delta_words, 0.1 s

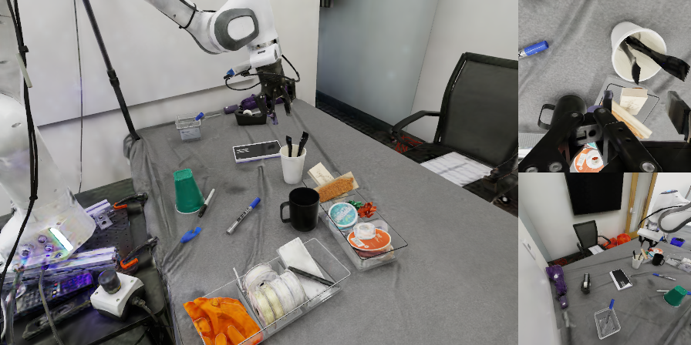R 45 371 817, 21 98 -7, 78 -12 62, 52. Camera 617, -4 57 82, 100 6 0

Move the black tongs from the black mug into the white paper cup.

R right 3 down 1 away 1 cw 1 tipright 1 open 1
